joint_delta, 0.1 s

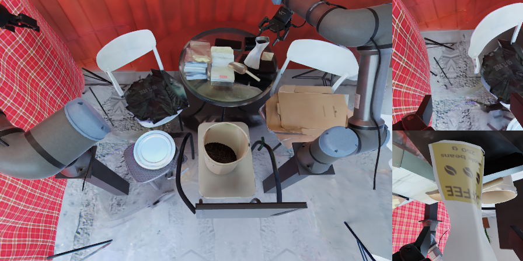R joints -77 -132 -64 -115 134 38, 584 -374 178, -62 57 -54, -68 -73 1, 88. L joints -46 -54 -110 -84 70 41, 380 615 439, 49 -1 -87, -2 -100 0, 87. Camera -317 -15 1004, 43 0 -90, -1 -100 -1

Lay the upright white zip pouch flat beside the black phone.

R508510472524505507500 L500500500500500500501
